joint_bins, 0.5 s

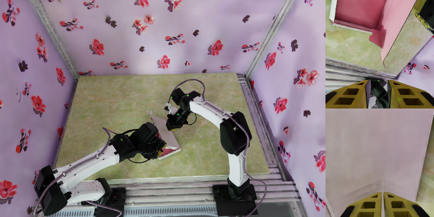R joints 33 116 94 -62 -30 13, 298 -11 106, -20 47 -86, 33 -80 -51, 0. L joints -54 67 54 -38 9 -102, 167 29 182, 23 -58 -78, 63 -52 58, 20. Camera -150 43 986, 55 -2 -84, -3 -100 1

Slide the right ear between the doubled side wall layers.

128 128 128 128 128 128 0 126 140 124 144 126 122 55
